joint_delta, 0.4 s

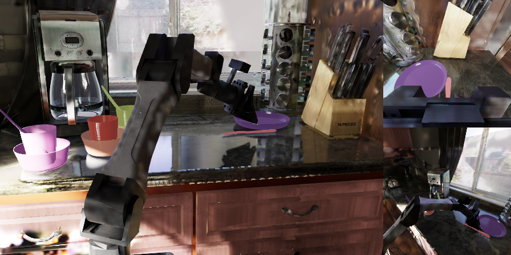R joints -26 139 122 -21 49 32, 497 -367 45, 14 -90 -40, -99 -14 -2, 38. Camera -456 -73 298, 96 -11 -27, -12 -99 0

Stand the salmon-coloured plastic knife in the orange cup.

R497483483503485497500
